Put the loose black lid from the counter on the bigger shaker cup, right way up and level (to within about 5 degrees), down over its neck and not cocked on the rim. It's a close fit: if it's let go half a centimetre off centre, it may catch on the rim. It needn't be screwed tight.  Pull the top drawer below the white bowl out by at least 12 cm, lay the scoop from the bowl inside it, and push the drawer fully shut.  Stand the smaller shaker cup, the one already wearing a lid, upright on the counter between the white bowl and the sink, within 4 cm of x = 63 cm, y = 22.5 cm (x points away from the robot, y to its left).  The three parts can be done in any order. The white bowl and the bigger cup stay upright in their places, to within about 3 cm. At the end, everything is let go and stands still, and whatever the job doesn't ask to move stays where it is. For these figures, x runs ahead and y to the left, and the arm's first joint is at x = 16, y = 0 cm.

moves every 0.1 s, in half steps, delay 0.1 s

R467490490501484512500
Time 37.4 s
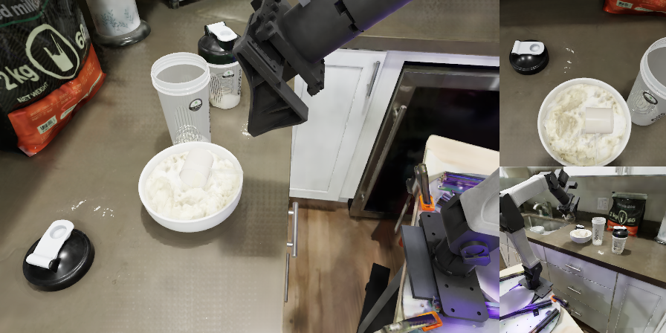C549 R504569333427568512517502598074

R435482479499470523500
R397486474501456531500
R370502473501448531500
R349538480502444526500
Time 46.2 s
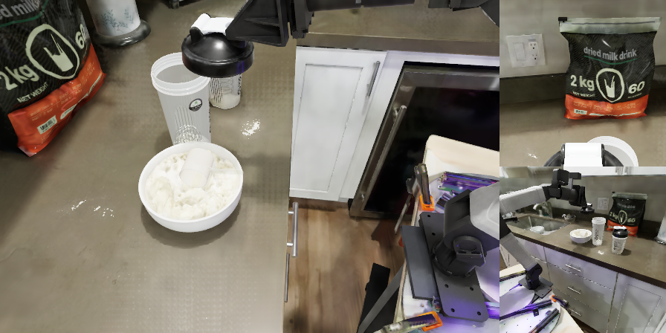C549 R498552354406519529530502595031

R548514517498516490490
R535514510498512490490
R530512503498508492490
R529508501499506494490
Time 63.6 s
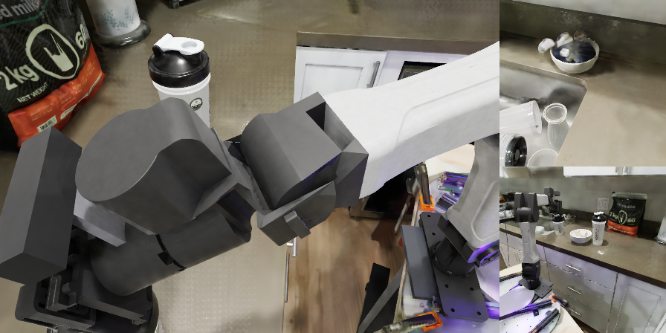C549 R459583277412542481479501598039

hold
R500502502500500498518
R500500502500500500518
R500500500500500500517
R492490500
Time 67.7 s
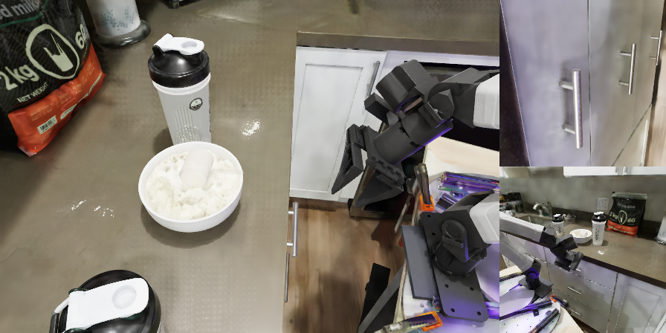C549 R545627342445584504583555487056

R497498505
hold
hold
hold
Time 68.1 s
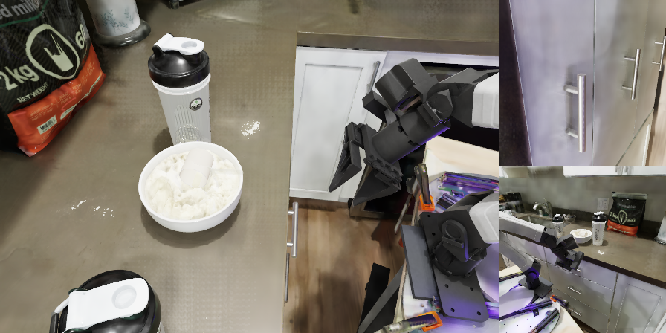C549 R544627343444583505582556488056

hold
R482502519507506504485
R464506536513510509485
R448528538513508511500
R441550529510508508506
R443568518505506503500
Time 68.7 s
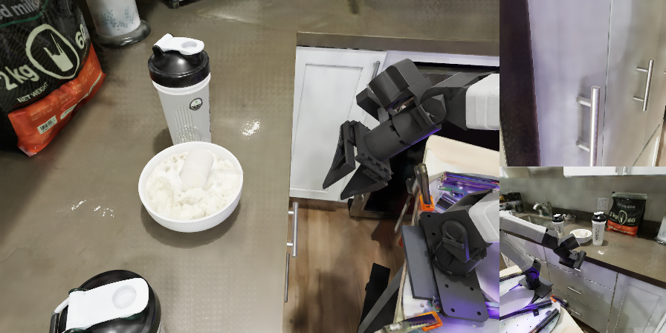C549 R539629346441580508580560491042

R441568519505508503500
R445568518504508501500
R448566515504508501500
R456558513504508499500
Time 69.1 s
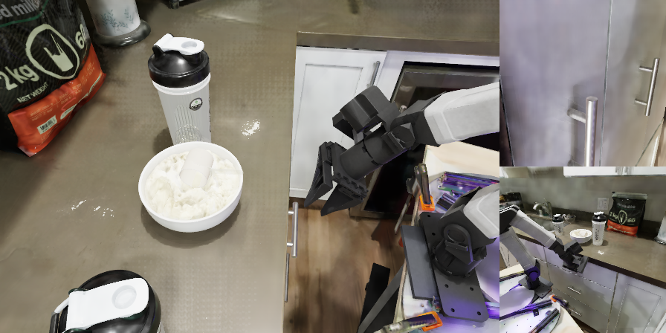C549 R532641345442582505581558491041

R462550514504508499500
R467536516504508501500
R471530515505508503500
R476528512504508501500
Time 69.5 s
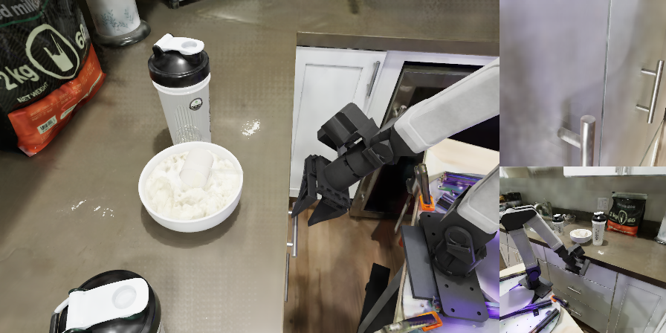C549 R527650345443582504582557491041

R479528507504508499500
R486530501501506496500
R491530498499506494500
R496522501499506496500
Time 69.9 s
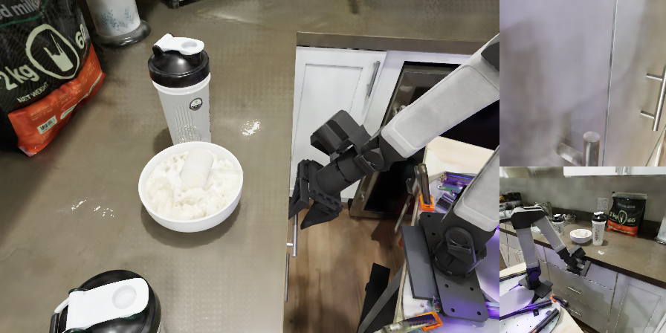C549 R524654345443582504582557491041

R497512503501506498500
R497506505502506500500
R499506502501506498500
R502508500501506496500
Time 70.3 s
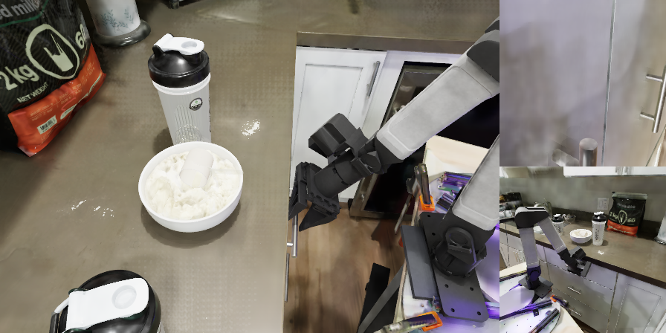C549 R523655346443582504582557491041

R504508499501506496500
R504508499499506496500
R504506499
R502504500
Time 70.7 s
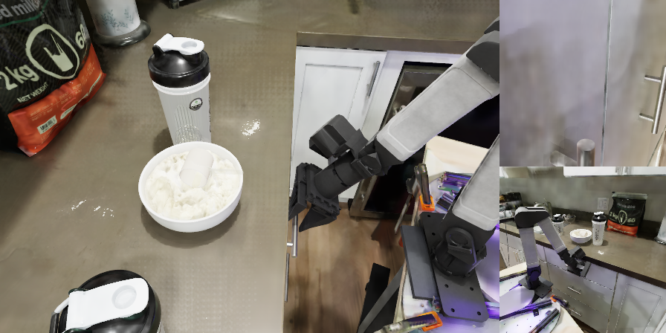C549 R524656346444583505582556489041

hold
R500500500500498500460
R500500500500498500460
R500500500500498500473
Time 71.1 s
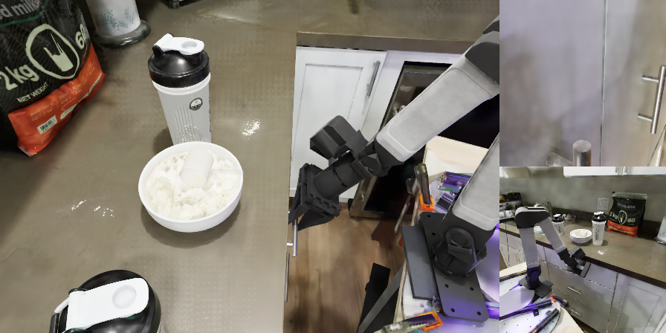C549 R524656346445583506582556488019

R500500500500498500491
R500500500500498500491
R500500500500498500491
hold
hold
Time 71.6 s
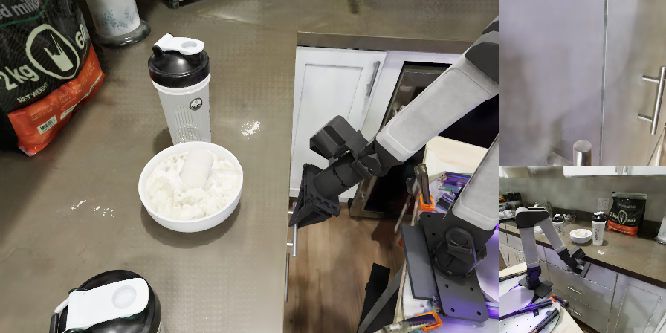C549 R524656346445583506582556489010

R530506488498496490491
R558512477495492479491
R589512470493492473491
R619512464491490465491
R641512461492490461491
R647510459492490461491
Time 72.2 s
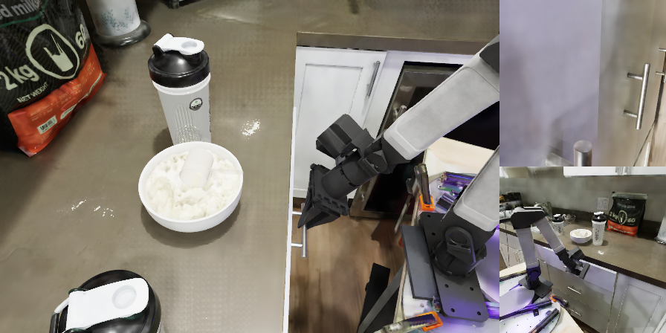C549 R531656345449586504585551489010

R641508463493490463491
R633504465493492465491
R616502471494494468491
R603500476497496472491
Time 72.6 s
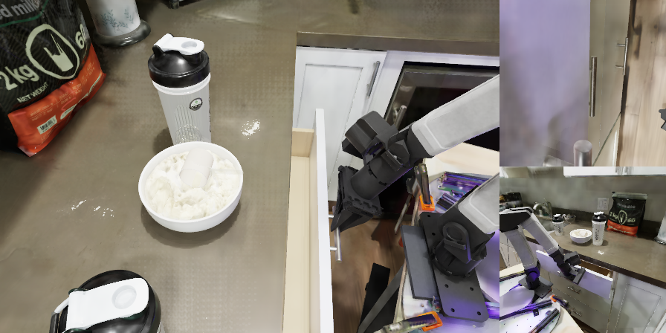C549 R547656343460592502591540488010

R578500483497498478491
R561498487498500484491
R541498490499500488491
R529498491500502490491
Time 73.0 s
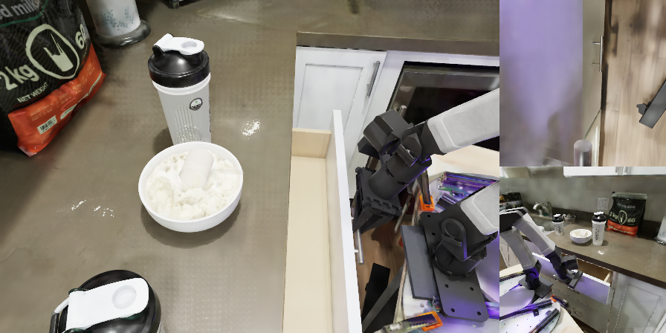C549 R556656342466594501593534488010

R523498492500502492491
R521498493500502492491
R521498493500502492491
R521498493500502492491
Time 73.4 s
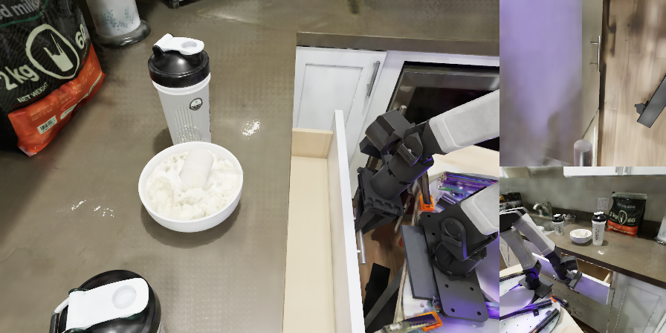C549 R557656342467594501594533488010

R519498493500500492491
R513498495
R505498495
R501498496
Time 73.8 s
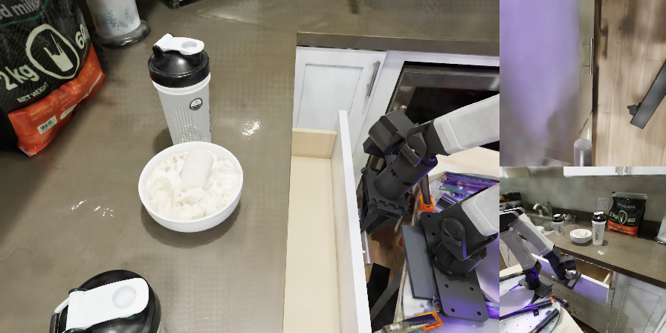C549 R559656342470595503595530488010

R498498499
R498498499
R498498499
R498498499
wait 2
R498498499500500500523
R498498499500500500523
R498498500500500500521
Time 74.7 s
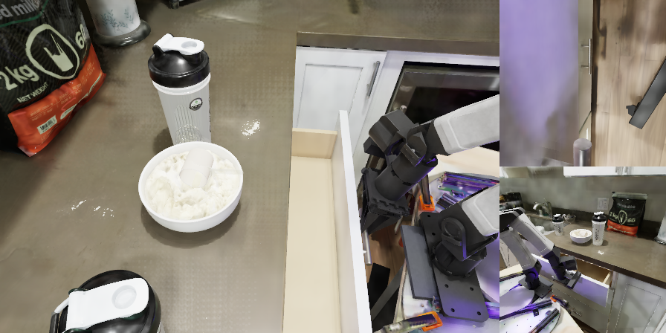C549 R560656341471596501595529487021

R492500510
R490500517507500504500
R490500517507500504500
R490500517507502504500
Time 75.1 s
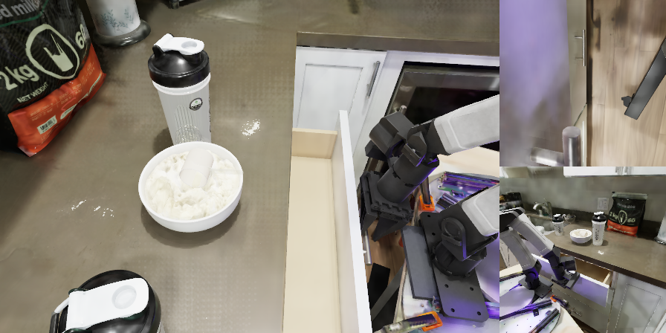C549 R561656339473596499595527487032

R490500517507500504500
R491500515507500504500
R495500512505500503500
R509486485493500498500
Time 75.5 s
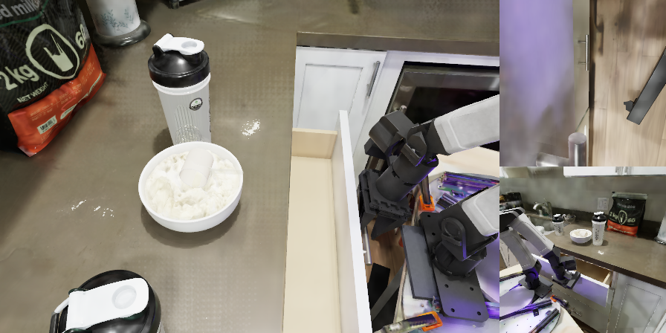C549 R560656341471596501595529487032

R523474461484498494500
R530448453482496492500
R535432450480494493500
R532410453483492496500
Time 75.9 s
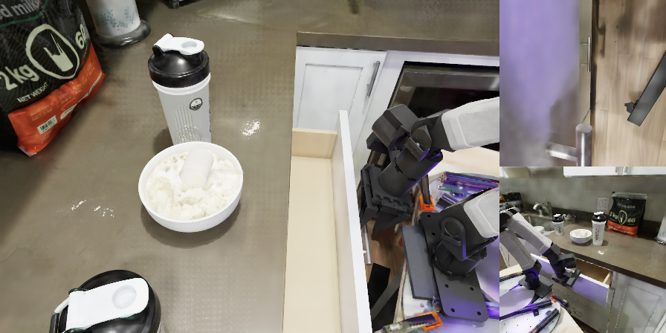C549 R561651341471596502595529488032

R526396454483488498500
R505378470499480502500
R484364487512474507500
R452370487530456511500
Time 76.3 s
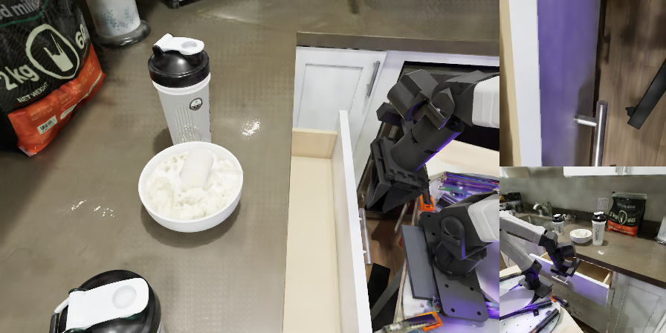C549 R561633344468594508595532495032

R429382480540442511500
R416408469545432507500
R413426474549434504500
R407436484553436507500
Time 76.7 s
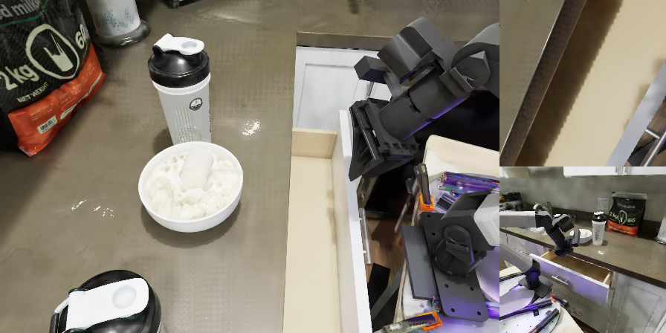C549 R546612342453586517584539537032

R398438496558436510500
R391438502561436512500
R387436503563436513500
R391438500559438514500
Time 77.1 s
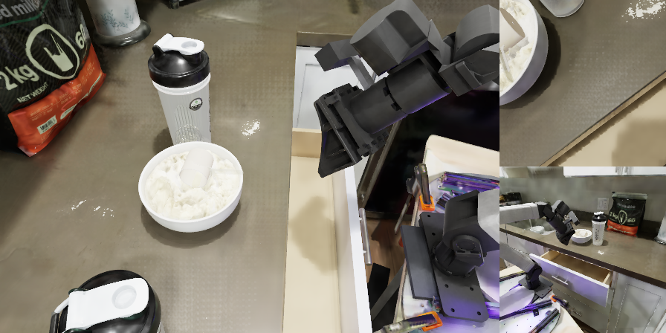C549 R530601337439577519561529574032

R397442499557442515500
R413454499548452511500
R425464498541460506500
R447478501530472503500
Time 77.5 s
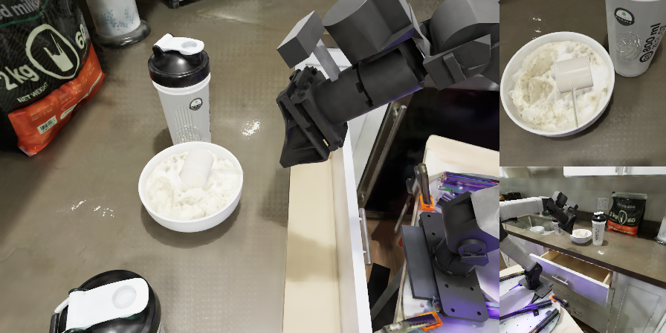C549 R514592336427566518534512593032

R463488501521480501500
R482498502514488499500
R490504502507492496500
R492506502505494497500
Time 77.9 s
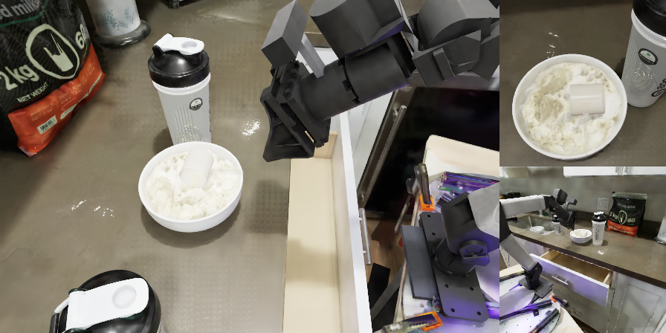C549 R509589335424562517524504597032

R494508501503496495500
R496510501503496495500
R496510499
R498510499
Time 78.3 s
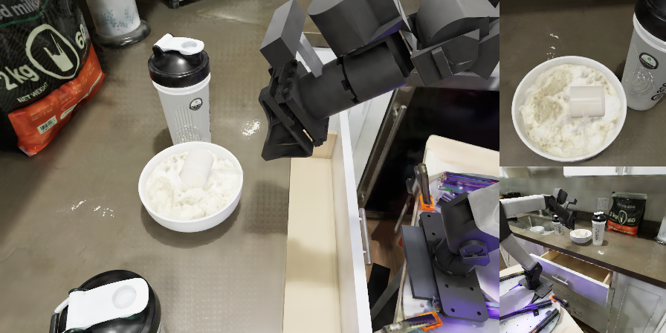C549 R508589336424563517523502597032

R500506498
hold
hold
hold
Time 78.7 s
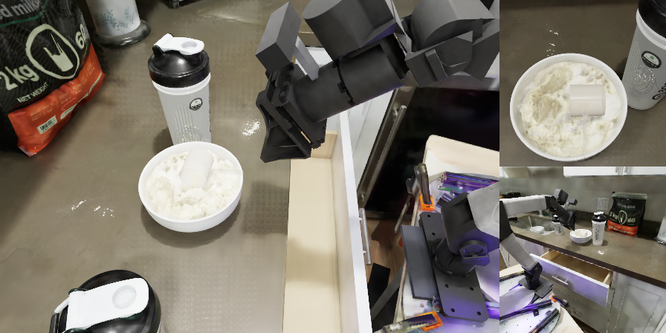C549 R508590336424563517522501597032

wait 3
R470500505500500506500
R441500513501500514500
R410526518501500514500
R395548524500500510500
R408568521499500504500
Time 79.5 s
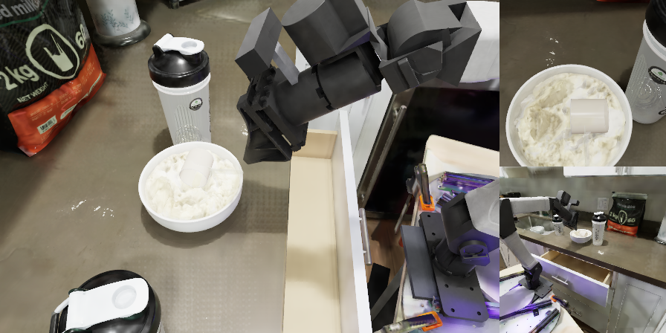C549 R500593337423562517522501598032

R428580518500500500500
R458566513500500500500
R480560509500500498500
R495544505
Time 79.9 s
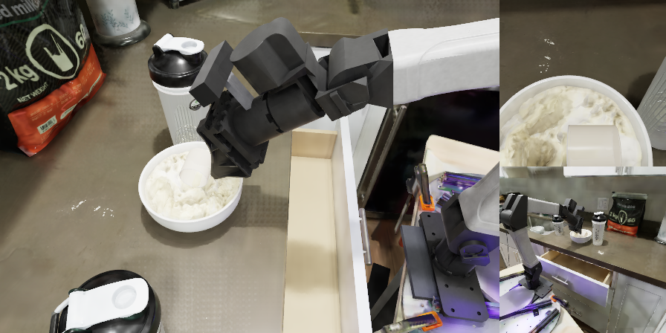C549 R489603339424563517522501598032

R501530504
R503522503
R505522503
R507524502
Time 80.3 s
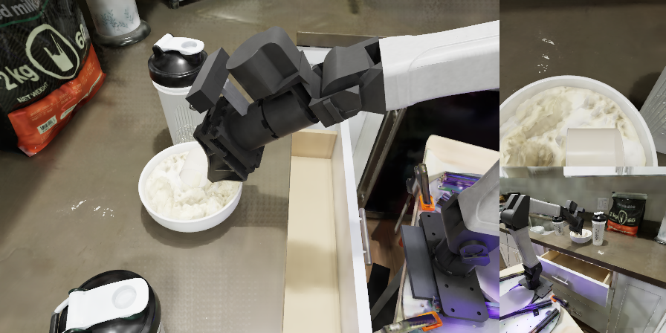C549 R488605339424562517522501598032

R507524502
R509524502
R507516504
R503508505
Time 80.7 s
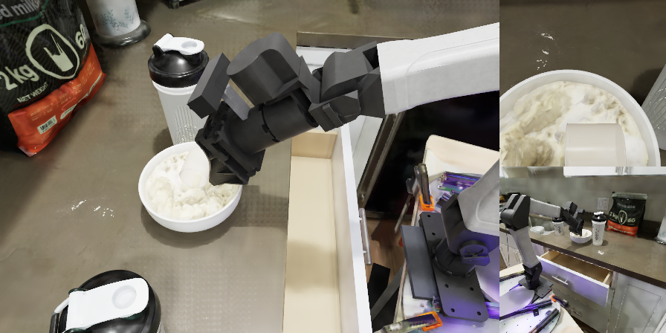C549 R489607339424563517522501598032

hold
hold
hold
hold
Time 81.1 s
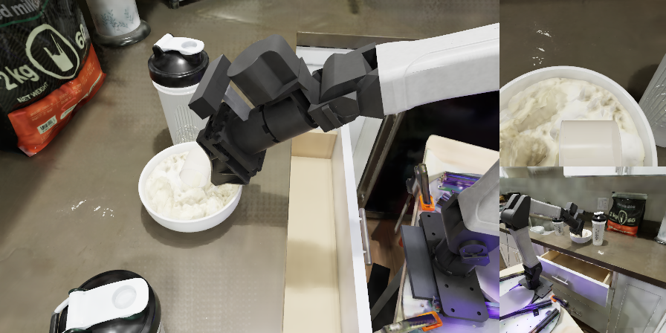C549 R489608340425564517523500597032

R500500498498500500468
R500500498498500500468
R500500498498500500482
hold
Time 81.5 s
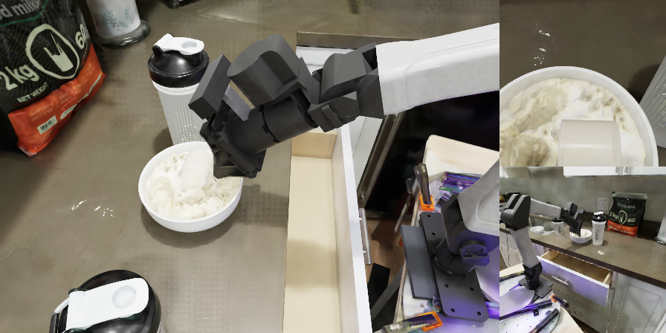C549 R489608340425564517522501597002

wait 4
R524496496495506489498
R547492490488510478499
R567458489478524477498
R585424487468538479498
R610420487458556480498
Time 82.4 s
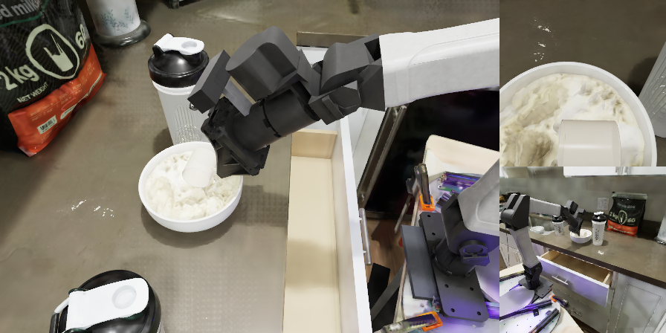C549 R491606339429568516526505596002

R631420486452568483498
R640440490448576482498
R638460491446578481498
R628486491445580479498
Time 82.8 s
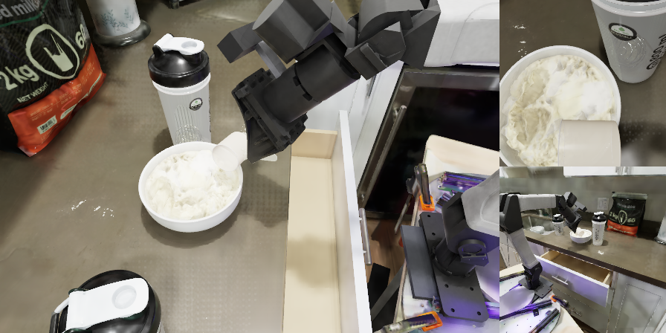C549 R505596338438576518553524581002

R616502488443578477498
R606518486443576479498
R599534484443576479498
R591556484444574481498
